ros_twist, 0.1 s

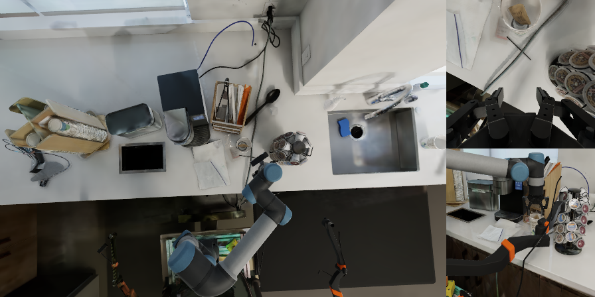R 496 -340 206, 1 0 -100, 50 -87 1, 56. Camera 547 -138 1470, 6 0 -100, -7 -100 0

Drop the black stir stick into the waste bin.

twist: {linear: {x: 0.087, y: -0.018, z: -0.201}, angular: {x: 0.00, y: -0.01, z: 0.95}}
gripper: {position: 0.056}
